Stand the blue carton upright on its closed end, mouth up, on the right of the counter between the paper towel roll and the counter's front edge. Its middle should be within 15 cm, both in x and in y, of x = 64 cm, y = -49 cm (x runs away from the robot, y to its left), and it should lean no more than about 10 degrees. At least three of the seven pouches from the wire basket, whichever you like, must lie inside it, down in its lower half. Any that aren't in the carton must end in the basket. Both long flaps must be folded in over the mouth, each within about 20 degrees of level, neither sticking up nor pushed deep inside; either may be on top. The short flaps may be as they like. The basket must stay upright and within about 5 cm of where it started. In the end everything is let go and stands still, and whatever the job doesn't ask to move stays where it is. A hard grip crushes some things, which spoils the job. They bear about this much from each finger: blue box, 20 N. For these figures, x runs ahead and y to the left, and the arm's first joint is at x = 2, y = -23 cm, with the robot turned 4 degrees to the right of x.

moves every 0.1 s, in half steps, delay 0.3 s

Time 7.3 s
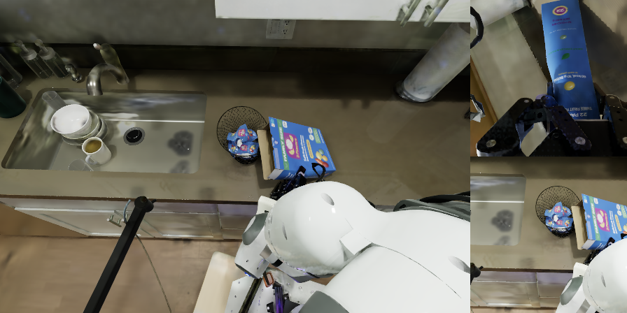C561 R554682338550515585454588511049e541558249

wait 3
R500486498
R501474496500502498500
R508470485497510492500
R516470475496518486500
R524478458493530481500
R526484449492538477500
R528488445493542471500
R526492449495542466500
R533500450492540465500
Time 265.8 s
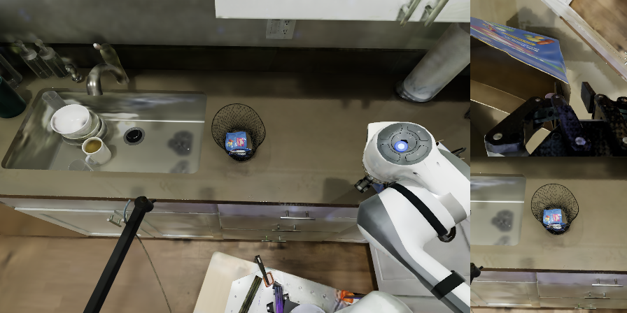C561 R599657321538589523430544444029e606580191

R468528479515502477500
R470532476515504477500
R474532476517504477500
R478532479515504477500
R487526484513504482500
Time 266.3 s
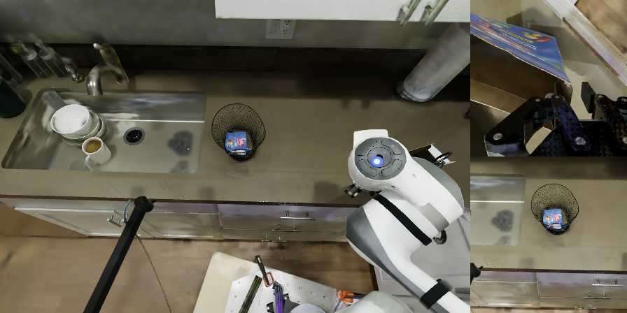C561 R594660319543586526434550444029e605579191

R492524487511504482500
R496520488512504484500
R498518490510504484500e485484506
R501516492508504487500
R501516494508504489500
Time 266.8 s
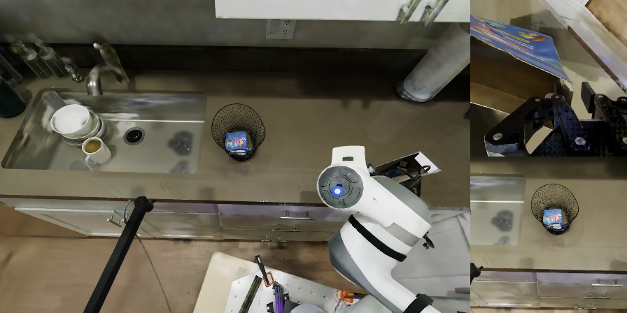C561 R588665316551580531439559447029e604578190

R499514494508502487500
R497516494510502486500
R497512496508502487500
R500510498509502491500
R502504502507502491500
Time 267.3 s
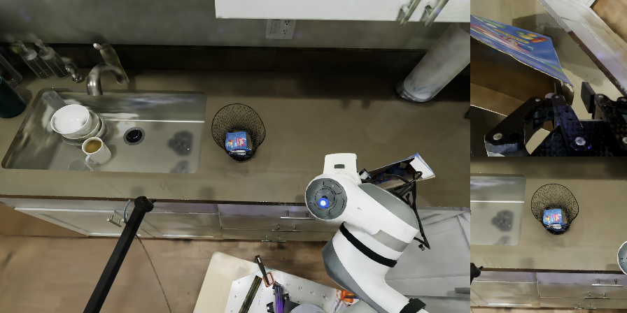C561 R587667315554577533441563449029e603577191

R505502503507502493500
R505502503505502493500
R505502503505502493500
R502502502505502495500
hold
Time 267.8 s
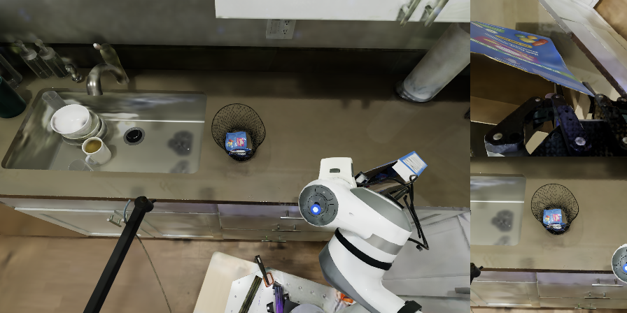C561 R587668314556576534443565449029e602576192

hold
hold
hold
hold
hold
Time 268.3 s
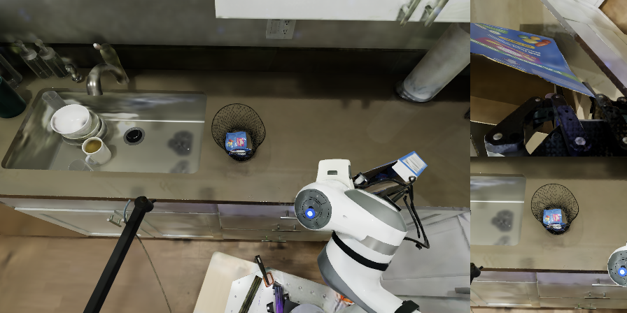C561 R587668314558573535444568452029e601575193

R507496503
R511492506
R518484509498500502500
R524478512
R531472515493500509500
R533468515488500516500
R535468515483498523500
R535470515482498529500
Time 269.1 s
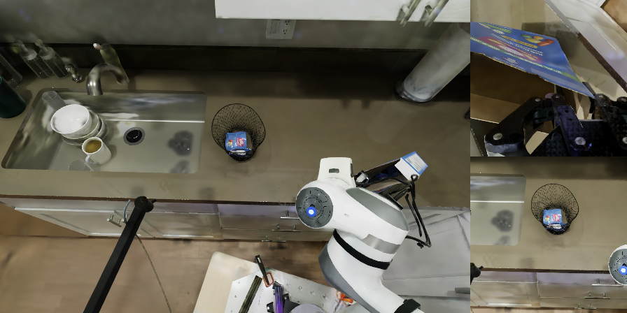C561 R589666316559573536444568453029e601575192

R535472515483498531500
R535474515483498531500
R533474515481496531500
R533474515481496531500
R533476519481496533500
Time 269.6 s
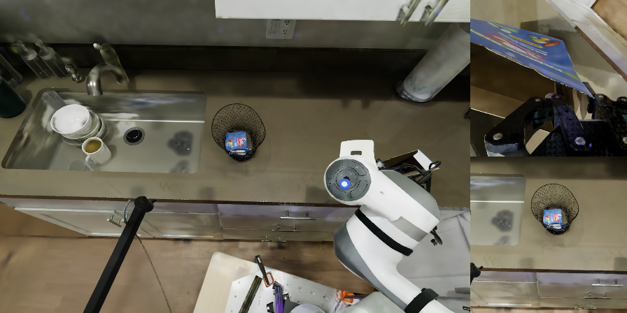C561 R594661319551580530437559449029e603577191

R534476521481496533500
R534480523479496534500
R534480523479494534500
R536484523477494534500
R536486523477494532500
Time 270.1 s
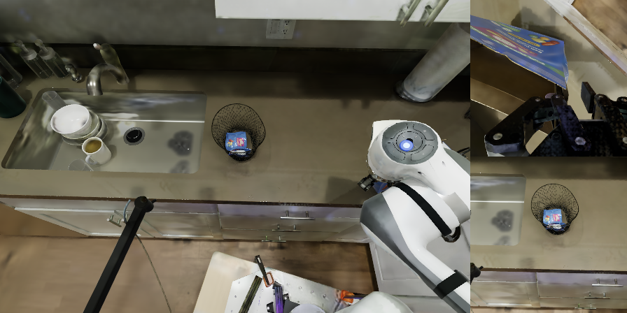C561 R603655323536590523428542445029e606580192

R536488523477496532500
R536490523476496530500
R534492521476494528500
R532492521478494528500
R529494520480494525500
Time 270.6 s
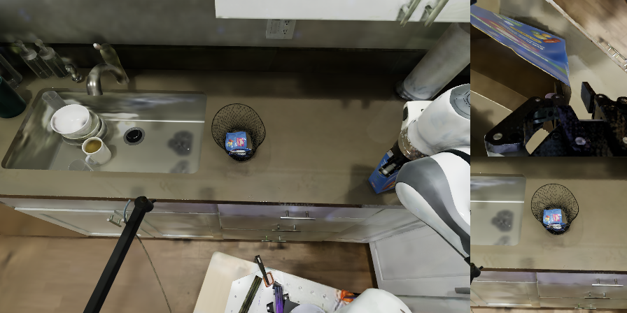C561 R610652327519597515422524443029e611581198

R527494518479494524500
R516496512483494519500
R513498508484494517500
R509498507486494516500
R511500506486494516500
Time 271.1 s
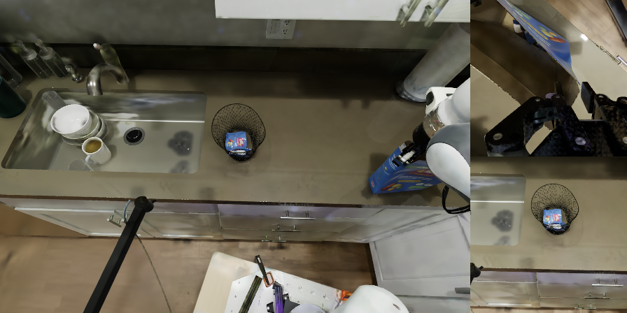C561 R617651331507599508420510441029e615581205

R509500505488494514500
R509500505490494512500
R509500503489494510500
R511500502491494507500
R506500501491494507500
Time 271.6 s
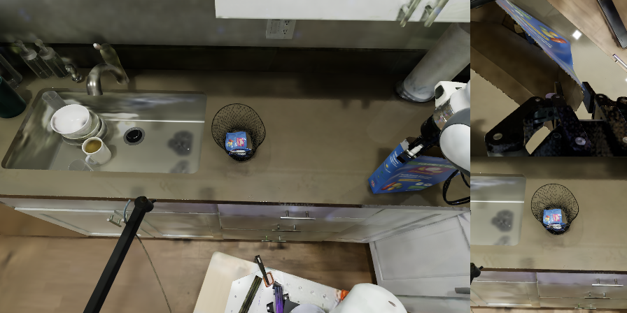C561 R619651333502600505420505441029e616582209

R502502500491494507500
R499502496491494507500
R497502496491494507500
R497502494491494507500
R495502495491494507500
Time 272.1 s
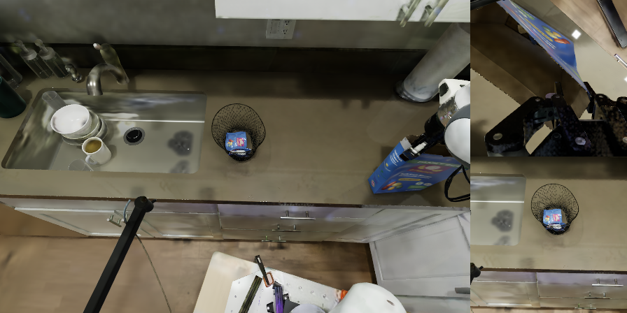C561 R621650334502600505419504441029e617582211

R497500496493496505500
R498502498494496503500
hold
hold
R499502496
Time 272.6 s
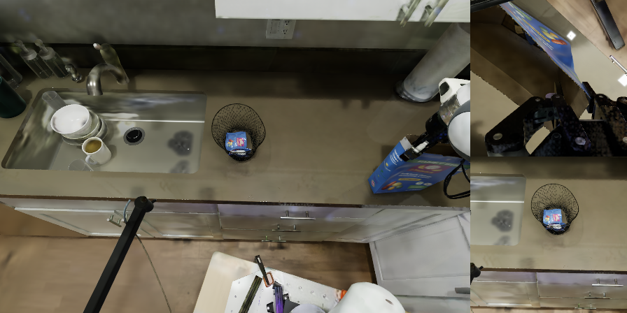C561 R621650334499600501421500439029e617582212

R499502496
R499502496
R500502498
R500492498500510500500
R500482498500520500500
R500462498500534500500
R502440500502544500500
R504418499501552496500
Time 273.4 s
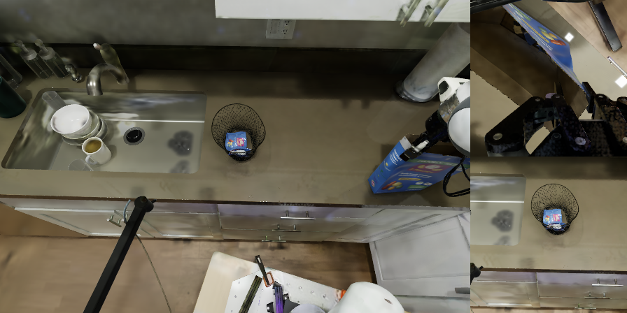C561 R621650334498600500421499439029e617581213

R504404497499556494500
R516410498499560494500
R526420498499560494500
R548446498499560494521
R559466499497556494521
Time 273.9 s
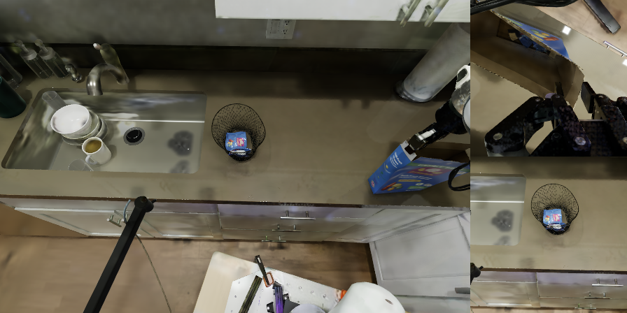C561 R620641334496600501408497461029e614578214

R554482497497546494518
R551490500497540496529
R545492501499536496520
R541492504499534496520
R535492505501530496510
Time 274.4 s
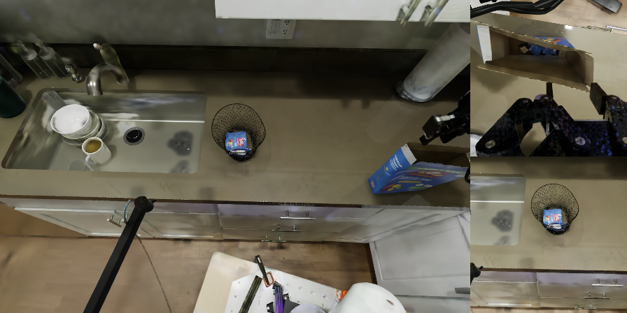C561 R628633334498600500400498493051e609573216

R528492508501526496500
R524494508501526496517
R522494511502528498517
R524494512502532498515
R525494514502534498505
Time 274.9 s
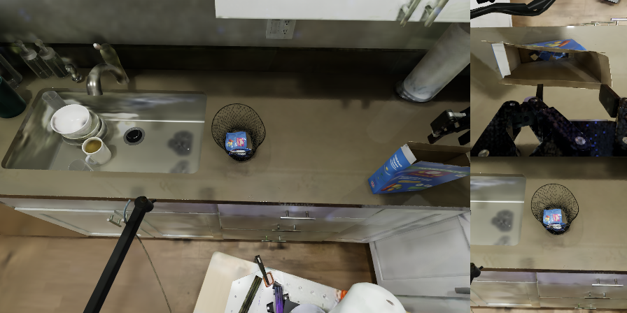C561 R634633333499600499400499507074e607571217

R519494515503568495500
R512494514503600495500
R510496513503626493500
R511496508501638492500
R515498506499644492500
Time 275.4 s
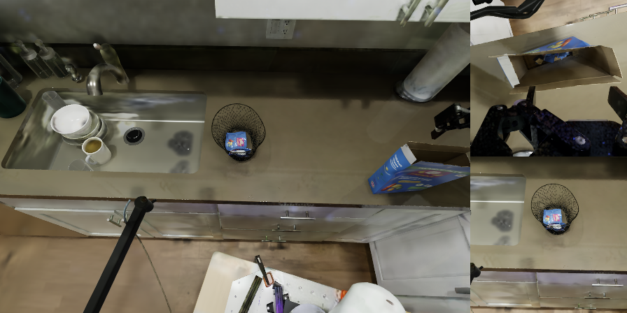C561 R636633333497600499407498536088e604569219

R517500503499646492500
R516502501498646490500
R518504499496646490500
R516508499499606492500
R516510498499564492500
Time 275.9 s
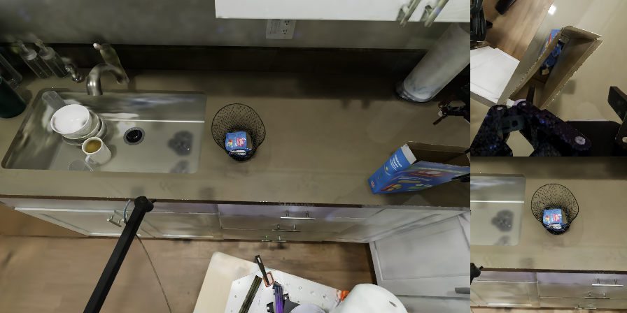C561 R636631335496600500467499594088e595563223

R514510498499532492500
R510510498501518496500
R508510501504512497500
R508510501504510499500
R504510501504506499500
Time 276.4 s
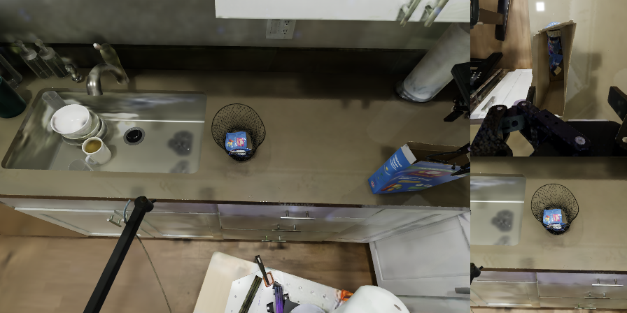C561 R637631335499600498508502600088e587559226

R500508500
R496504503
R494500501
R496498503
hold
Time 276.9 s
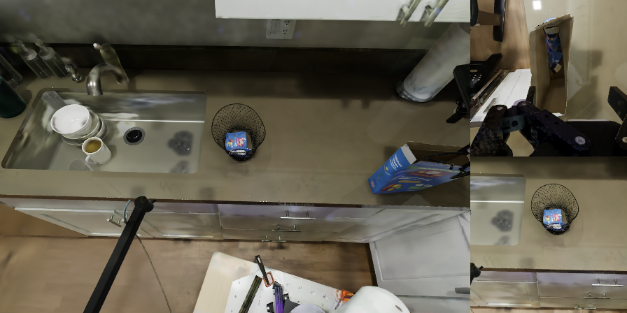C561 R638632334500600500512500599088e586559226

hold
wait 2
R520512509504500499500
R539526516510500498500
R550540520512498498500
R550552520510496500500
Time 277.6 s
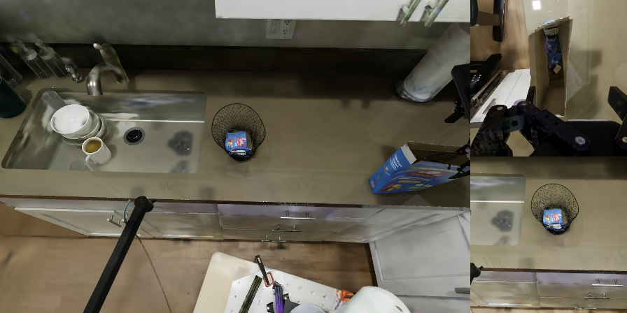C561 R638632335500600500512500599088e586559226

R537556518506494501500
R527558518504494499500
R519560515502494500500
R518562511500494498500
R519546507500494498500
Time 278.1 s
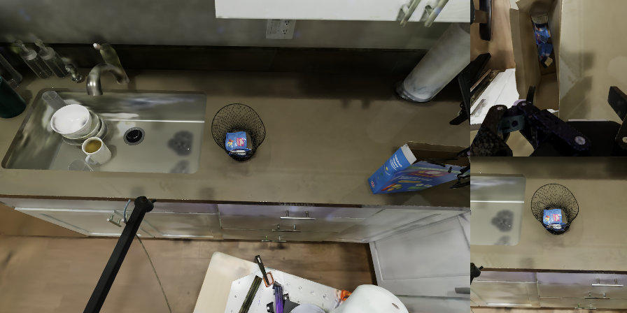C561 R646640338500600507515493599088e589560227

R521528505500494498500
R525510504500494498500
R529502504500494498500
R533496505499494496500
R537490504499494496500
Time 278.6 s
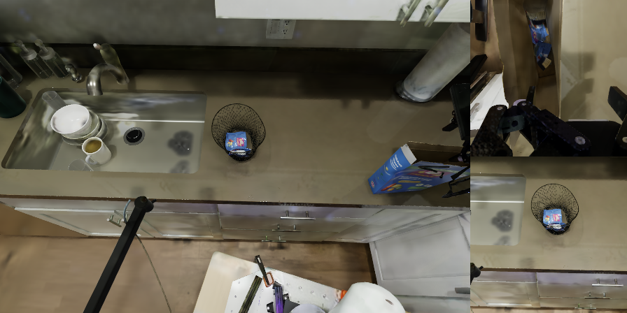C561 R648648338500600508514493599088e592562228

R537486504499494496500
R537484502500494498500
R529486502498494498500
R527486502498494498500
R526488500496494499500
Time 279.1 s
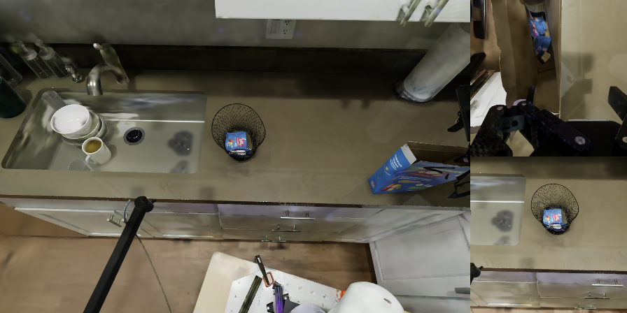C561 R652647338501600509514491599088e594562228

R524488498496492499500
R526488496494492499500
R527488494494494499500
R523490494494494499500
R517492495494494499500
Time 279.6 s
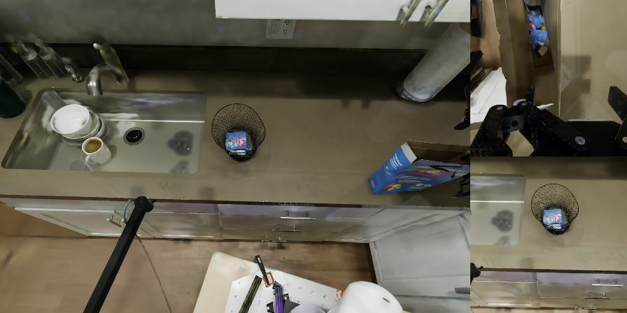C561 R655646339501599510514490598088e595563228

R514492496494494501500
R512494496494494499500
R512494496494494499500
R511494494494494499500
R508494497494494501500
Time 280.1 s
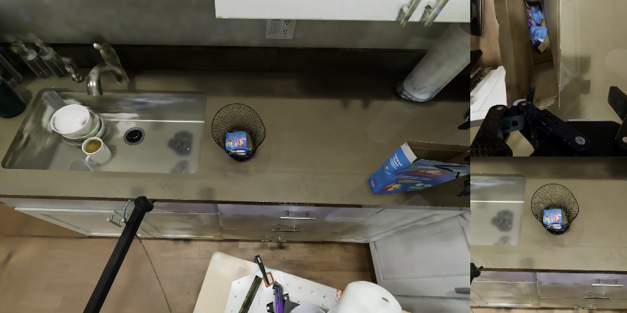C561 R656646338501599510515490598088e596564228

R506494499
R504496501
hold
hold
hold
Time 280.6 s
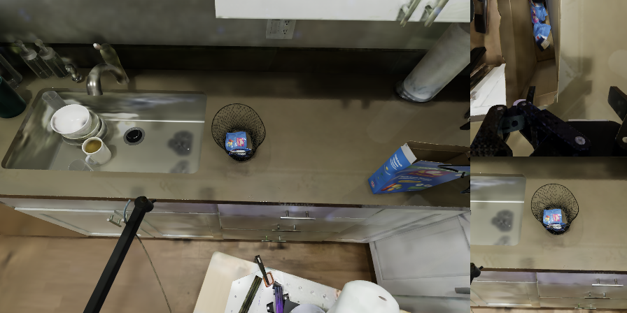C561 R658645338501600507512493599088e597564229

hold
hold
R491482497
R485462496
R466450487
R448444478
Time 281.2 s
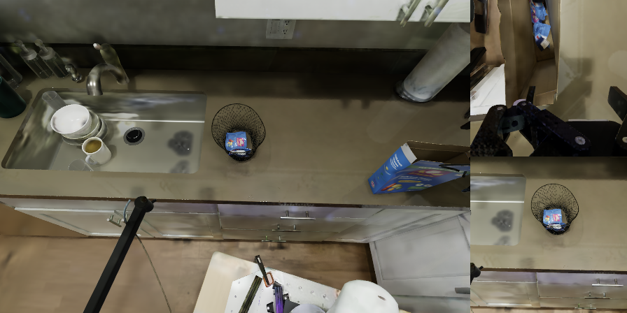C561 R658645338500600507511493599088e598565229

R434458464
R431480458
R432502456
R450518465
R455524471498506500500
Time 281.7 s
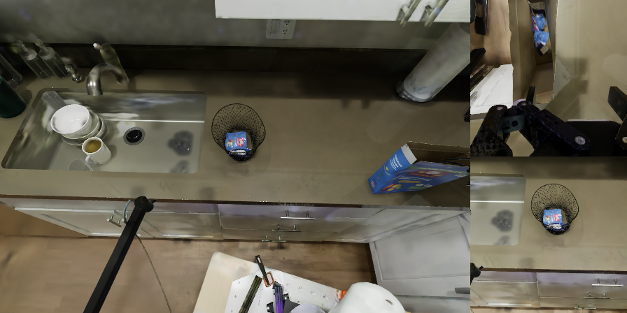C561 R652635337501600509510491599088e594563226

R460526476498508500500
R460524478500508502500
R463522484500506502500
R467522485
R469522485
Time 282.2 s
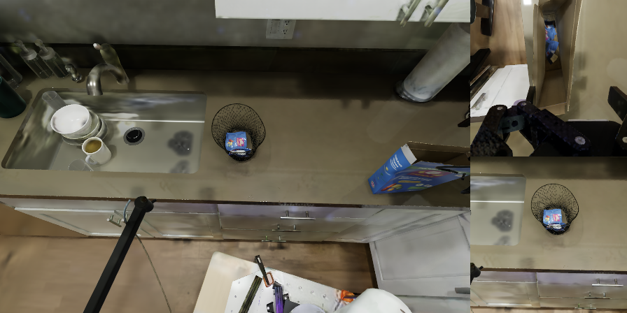C561 R644634332501600507509493599088e589560220

R469520485
R469520485500506500500
R475520486500506500500
R480520487
R484520490
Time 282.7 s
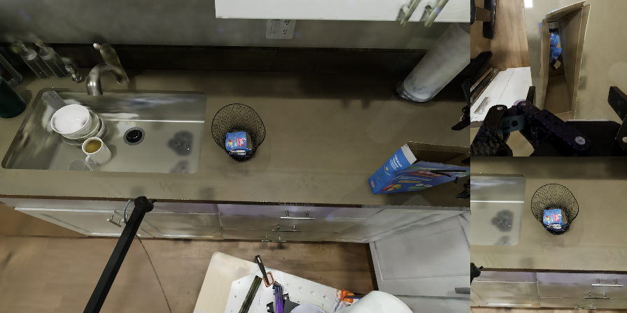C561 R641634330501600507509493599088e588560217

R486518490
R489518492
R489518492
R491516493
R496512499
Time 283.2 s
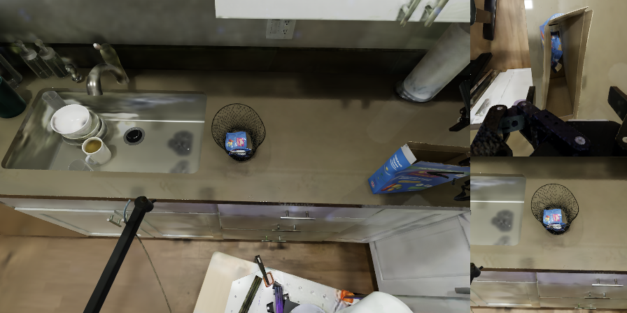C561 R639635329500600507510493599088e589561215

R499506504
R501502504
R503500504
hold
hold
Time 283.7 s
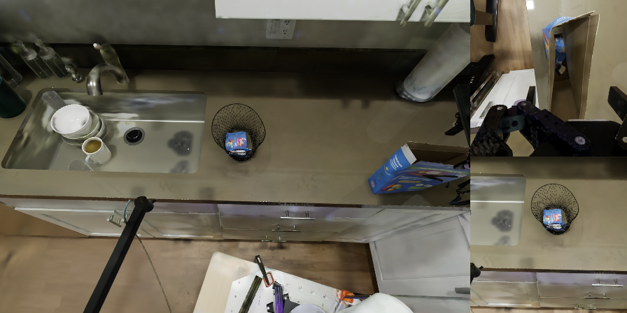C561 R638637328501600507512493599088e588560214

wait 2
R501518504508500499500
R501536508516500498500
R501548504514500498500
R496554499510500500500
R494542499514500502494
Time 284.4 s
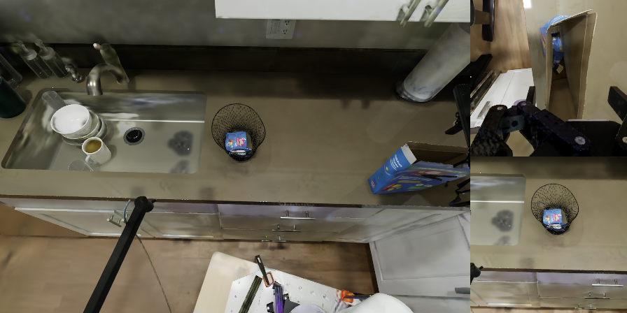C561 R639638330502599510512490599088e588561213

R494532503522500501494
R496522501526500500485
R495514497526500500490
R490504489524498500478
R490500485520498501487
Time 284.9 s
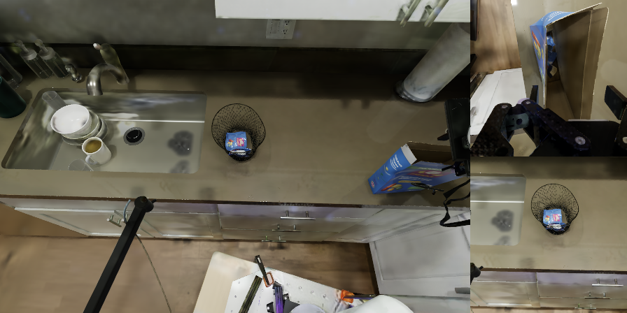C561 R639645330504598518511481598081e589562209

R489498481512500502476
R489500480507500503487
R492502485496500503482
R493506493488500502492
R496510488480500503494
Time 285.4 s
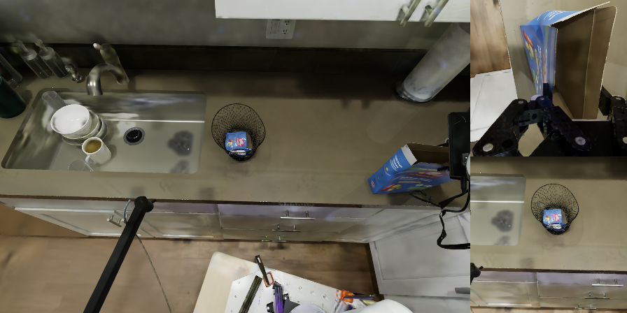C561 R639646328504595531511469594053e591565199

R495512481472500502500
R497510480470502503500
R499506484468502505500
R501502496468502505520
R503498508468502505520
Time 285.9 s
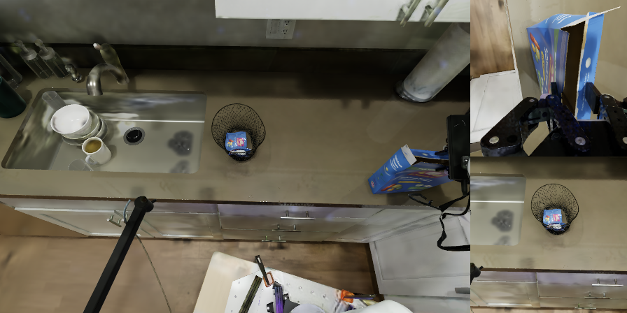C561 R638647326504596527510473596040e591566199

R504498514474502504517
R507500517480502503533
R508502515484500502526
R508504513485500504524
R506504513487500506514
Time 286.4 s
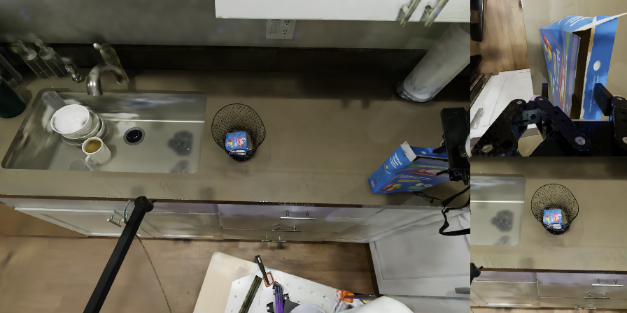C561 R637648326503599513511486598062e590563207

R506502513487500506505
R506498509488498504500
R505496505490498504500
R502494502492496503500
R502494498493496505500
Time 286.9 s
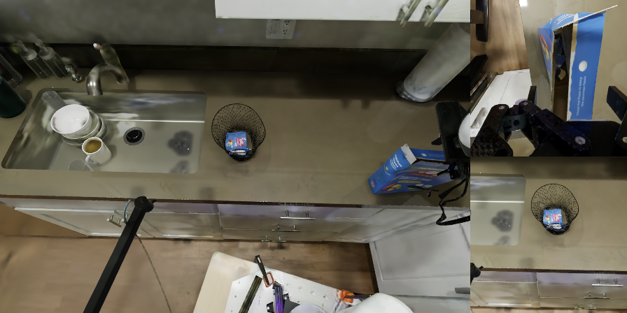C561 R638649329503600509513490599086e589561214

R502494498493496505500
R500494498493498505500
R500494500494498503500
R500494500
hold
